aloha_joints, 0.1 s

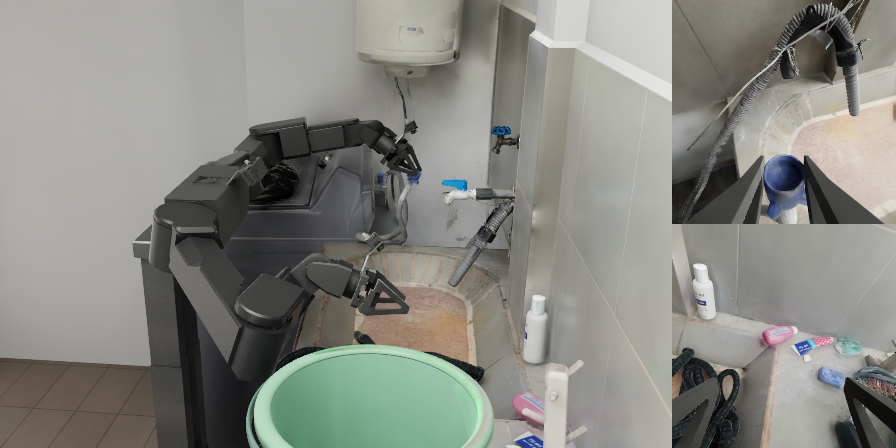R joints -79 55 99 -139 -30 -77 61, 539 -227 225, 94 -1 -34, 9 -96 27, 99. L joints 111 -90 -102 83 92 -25 -46, 549 538 269, 77 -24 -59, -30 -95 -1, 29. Torso joints 32. Base. Camera 571 -1468 834, -12 93 -34, 99 12 0
[1.933, -1.577, -1.772, 1.446, 1.614, -0.435, -0.802, 0.29, -1.379, 0.960, 1.726, -2.424, -0.522, -1.345, 1.071, 0.99, 0.032, 0.000, 0.000, 0.000]

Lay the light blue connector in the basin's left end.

[1.933, -1.577, -1.772, 1.446, 1.613, -0.435, -0.802, 0.00, -1.379, 0.960, 1.726, -2.424, -0.522, -1.345, 1.071, 0.99, 0.032, -0.007, -0.007, 0.000]
